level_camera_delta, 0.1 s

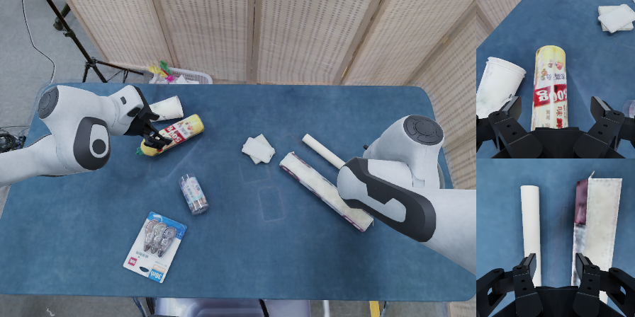R 339 793 252, 2 100 2, -67 3 -74, 50. L -225 765 402, 46 85 26, 50 0 -86, 85. Camera 877, 0 93 37, 100 0 0

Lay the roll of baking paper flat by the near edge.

R496515552497502502501 L500500500
